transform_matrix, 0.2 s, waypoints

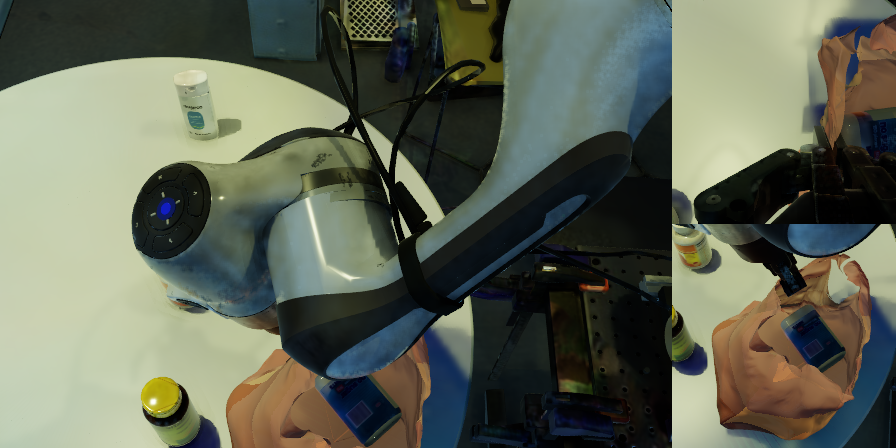R 509 70 102, -28 -20 -94, -57 82 0, 6. Camera 473 395 815, 4 -54 -84, -100 -7 0
matrix: -0.773 -0.568 -0.282 0.509 -0.534 0.823 -0.195 0.070 0.343 -0.001 -0.939 0.102; gripper: 0.006

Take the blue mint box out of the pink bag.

matrix: -0.772 -0.569 -0.283 0.509 -0.535 0.822 -0.195 0.070 0.344 0.001 -0.939 0.101; gripper: 0.000
